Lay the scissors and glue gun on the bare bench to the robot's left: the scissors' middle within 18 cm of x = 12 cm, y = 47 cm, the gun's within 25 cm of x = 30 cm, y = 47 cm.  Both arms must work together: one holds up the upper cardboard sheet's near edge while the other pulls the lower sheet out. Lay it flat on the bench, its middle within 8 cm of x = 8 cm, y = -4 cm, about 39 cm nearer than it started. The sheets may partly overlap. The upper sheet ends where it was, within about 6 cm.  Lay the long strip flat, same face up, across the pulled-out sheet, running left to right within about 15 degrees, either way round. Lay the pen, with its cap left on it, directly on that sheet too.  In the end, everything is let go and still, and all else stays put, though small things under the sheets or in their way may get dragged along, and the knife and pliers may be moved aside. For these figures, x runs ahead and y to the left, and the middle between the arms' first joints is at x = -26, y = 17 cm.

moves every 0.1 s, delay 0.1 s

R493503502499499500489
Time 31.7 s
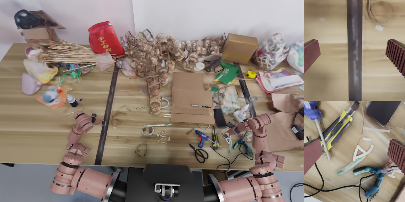C557 R624783376500596528578483560081e652753328 L402780386499595530600501498082e378754338

R485506503497496499489
R469513506494493498492
R456519509491491498500e479490520
R449521510490489499500e473488523
R448522511490488498500
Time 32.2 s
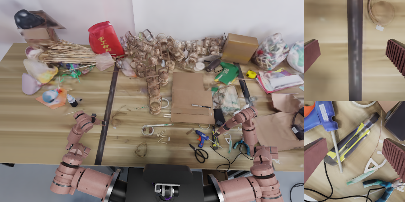C557 R606792380499599515570490570071e642750335 L402780386499595530600501498082e378754338

R448521510490489498500
R451519509490490498500
R465513506493492499500
R478507504496495500500
R491503502
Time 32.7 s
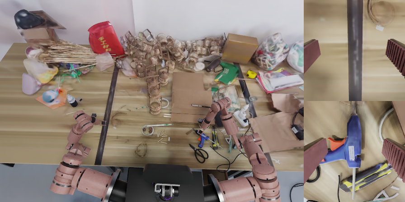C557 R585801385500600500559500581071e624746343 L402780386499595530600501498082e378754338

hold
hold
hold
R500508501500499500480
R499515502500499500480
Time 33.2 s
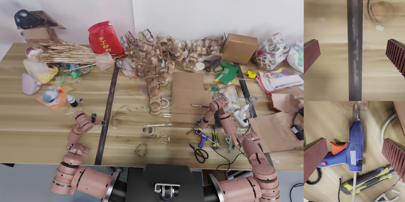C557 R584801386499600500558500582065e623746343 L402780386499595530600501498082e378754338

R499522501500500500486
R499528502
R500522501
R500513500
R500510500
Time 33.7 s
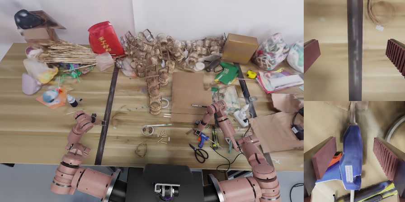C557 R584812387500600500558500581050e623750340 L402780386499595530600501498082e378754338

R500509499
R500505499500499500460
R500502500500499500460
R500501500500500500462
R500500500500500500471
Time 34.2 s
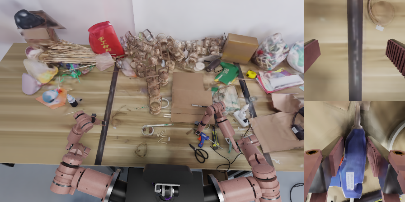C557 R584815387500600500558500582030e623750340 L402780386499595530600501498082e379754338

R500500500500500500471
R500500500500500500471
R500493500 L509500498500503500493
R500486500 L518501497501505500493
R495477500500501500490 L537502494501510499494
R489471500500502500490 L554503490501515498500e506496510
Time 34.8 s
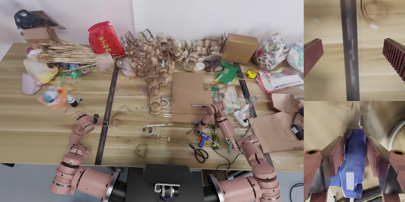C557 R583809386500600499559500581030e619749341 L411781384502595531599501489075e382754340

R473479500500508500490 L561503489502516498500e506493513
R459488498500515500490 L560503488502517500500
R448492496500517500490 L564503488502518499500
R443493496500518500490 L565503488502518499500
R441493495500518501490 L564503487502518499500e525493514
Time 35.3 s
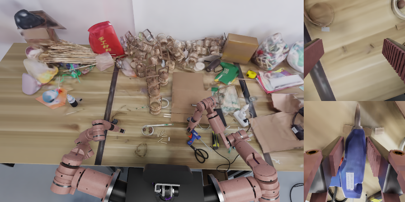C557 R561802386501600499579500561030e602742344 L445783376515594531591499458075e394754346

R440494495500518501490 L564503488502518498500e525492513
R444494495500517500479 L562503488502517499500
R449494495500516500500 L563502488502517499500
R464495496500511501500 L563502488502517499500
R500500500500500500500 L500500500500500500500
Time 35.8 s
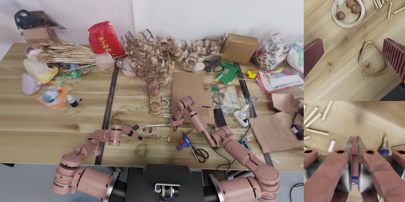C557 R533799385500600500594500534000e580732342 L480785369527592527572499430075e408751350

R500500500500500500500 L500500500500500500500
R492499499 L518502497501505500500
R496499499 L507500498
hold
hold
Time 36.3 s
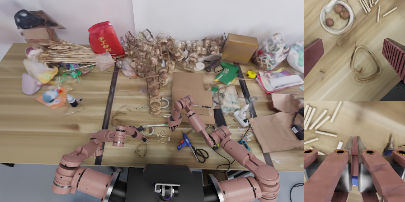C557 R533799385500600500594500534000e579732341 L481785368528592527571499430075e413751350

hold
R507500498500498500540 L509502499
R515500496500496500540 L519505497500501499500
R532501493500493500540 L538510493500503499500
R545502489500490500540 L553515490501504500500e544510483
R553503488500489500528 L560515489501505500500e550510477
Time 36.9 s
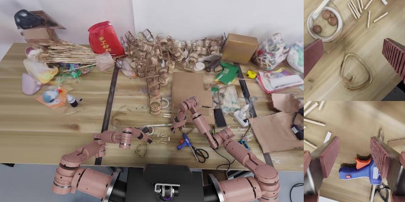C557 R546799381500600500590500544054e590740341 L496789366529592528569500428075e422751347

R557502487500488500516 L564516486500505499500
R559502488501487500500 L564516487501505499500
R559502487501487500500 L563516488501505499500e543496478
R555503487500489499500 L561515488501504499500e543494476
R551502488500489499500 L559515486500504499500
